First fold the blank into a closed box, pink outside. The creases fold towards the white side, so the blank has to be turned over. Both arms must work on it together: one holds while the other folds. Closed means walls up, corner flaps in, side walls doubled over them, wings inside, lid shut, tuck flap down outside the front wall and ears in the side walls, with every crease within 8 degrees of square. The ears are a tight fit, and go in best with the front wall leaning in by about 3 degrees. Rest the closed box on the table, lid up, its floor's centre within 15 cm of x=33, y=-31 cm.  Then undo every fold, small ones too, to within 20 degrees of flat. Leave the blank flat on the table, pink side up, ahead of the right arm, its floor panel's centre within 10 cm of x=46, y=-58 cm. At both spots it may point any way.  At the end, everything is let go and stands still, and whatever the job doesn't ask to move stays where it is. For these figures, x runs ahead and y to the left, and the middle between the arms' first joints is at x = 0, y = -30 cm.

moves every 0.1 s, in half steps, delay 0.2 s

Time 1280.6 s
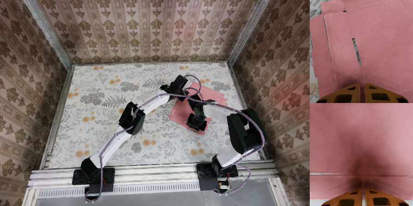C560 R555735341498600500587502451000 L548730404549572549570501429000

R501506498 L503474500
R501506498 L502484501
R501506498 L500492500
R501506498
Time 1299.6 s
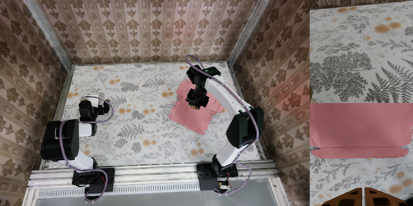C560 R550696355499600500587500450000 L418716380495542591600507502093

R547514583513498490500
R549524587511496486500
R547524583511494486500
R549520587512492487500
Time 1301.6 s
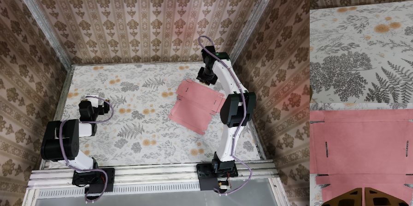C560 R570697395511596525586503450000 L418716380495542591600507502093

R519524527500498493500
R517524520500498493500
R518522519499498494500
R517522518499498494500
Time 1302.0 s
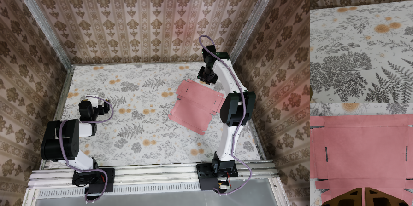C560 R571697397512596526586503450000 L418716380495542591600507502093

R517522518499498494500
R514520515499498494500
R507512510
R504504505
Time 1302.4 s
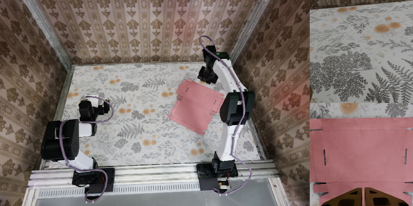C560 R573700398513596525587501450000 L418716380495542591600507502093

hold
hold
hold
hold
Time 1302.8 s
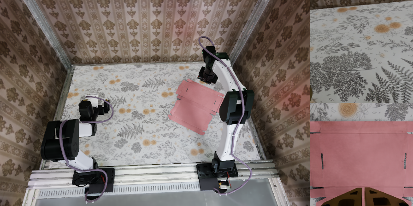C560 R573700399514596526587500451000 L418716380495542591600507502093

hold
R520518487495500504500
R541536476488500506500
R542540471487500508500
R542548464484498511500
R535548464485496514500
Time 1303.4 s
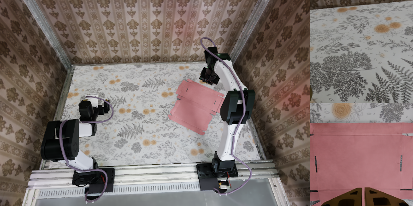C560 R580704398515596522586498449000 L418716380495542591600507502093

R521540468488494516500
R528540466488494516500
R533544467487494518500
R523540467488494516500
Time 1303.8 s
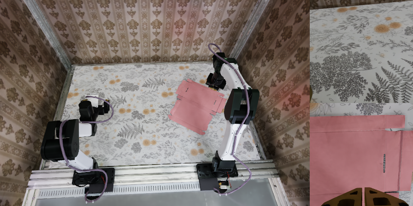C560 R588711394512598515586497448000 L418716380495542591600507502093

R525542467485494516500
R521548466485494516500
R519552464484494515500
R509548469485496514500
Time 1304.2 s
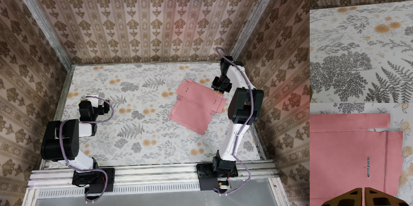C560 R595714390508599511586499449000 L418716380495542591600507502093

R502544471486496515500
R499540474486496515500
R499538474486496515500
R501538473488496513500
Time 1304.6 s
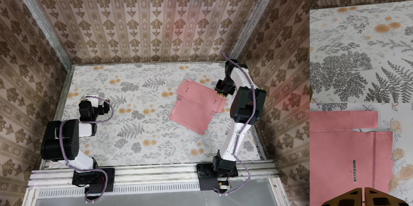C560 R600718388507600507586498449000 L418716380495542591600507502093

R497534475488496513500
R494530475490498513500
R491530476488498513500
R492532474488498513500
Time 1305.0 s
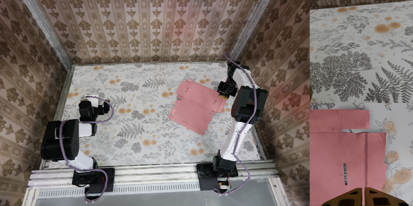C560 R603721387505600504587498450000 L418716380495542591600507502093

R491530476488498513500
R488524479490498513500
R484520481492498511500
R480518483492498511500
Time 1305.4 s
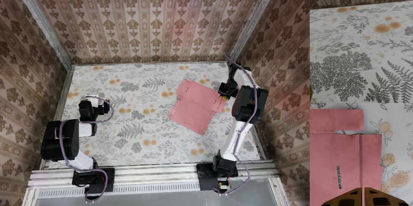C560 R605723386504600503587498450000 L418716380495542591600507502093

R480518483492500511500
R480516483493500510500
R480516483494500511500
R483514482493500510500
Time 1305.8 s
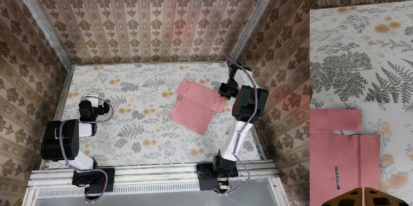C560 R605723386504600503587498450000 L418716380495542591600507502093

R487510488494500508500
R492504494
R495502494
R498500493
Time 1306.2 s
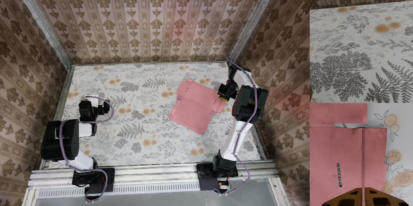C560 R603725385499600501587501451000 L418716380495542591600507502093

R499498492
R499498494
R501498496
hold
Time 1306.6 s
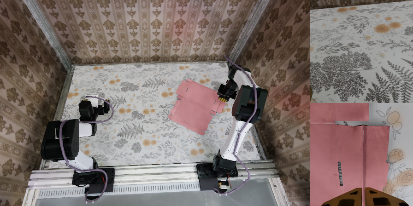C560 R603725384499600500587501450000 L418716380495542591600507502093

hold
hold
hold
R502510501
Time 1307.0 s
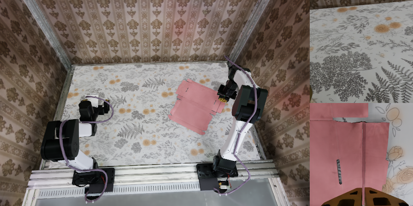C560 R602725383498600499587501450000 L418716380495542591600507502093

R502522501
R502532501
R502542504
R504540511
R505534514507500498500
R505526516507500498500
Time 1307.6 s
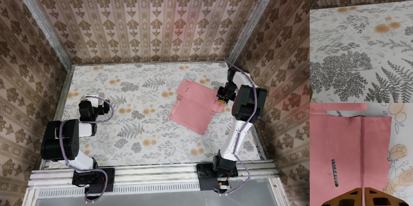C560 R602730382498600496587500450000 L418716380495542591600507502093

R504524515507500498500
R504524515507500498500
R503528512507500498500
R504528511507500498500
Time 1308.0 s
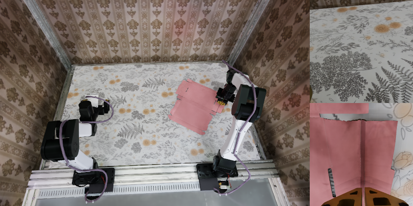C560 R602732382498600497587500450000 L418716380495542591600507502093

R503528512505500496500
R503522512
R503520512
R503520510
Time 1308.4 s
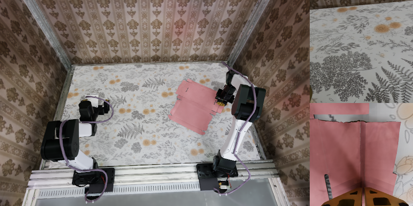C560 R602734382498600497587500450000 L418716380495542591600507502093

R501520508
R500520510
R500520510
R501520508
R501520508
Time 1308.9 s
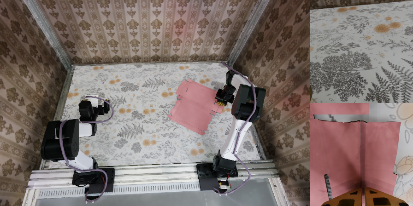C560 R602734382498600497587500450000 L418716380495542591600507502093

R501520508
R500520510
R500520510
R500520510
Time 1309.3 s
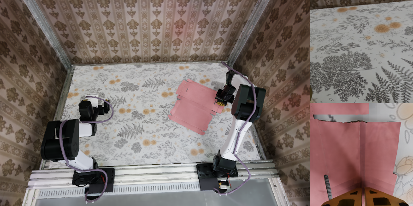C560 R602734382498600497587500450000 L418716380495542591600507502093

R501520508
R500520510
R500496510
R501472508
R501450508
R500428513
R502432511
R500446507
R497458500
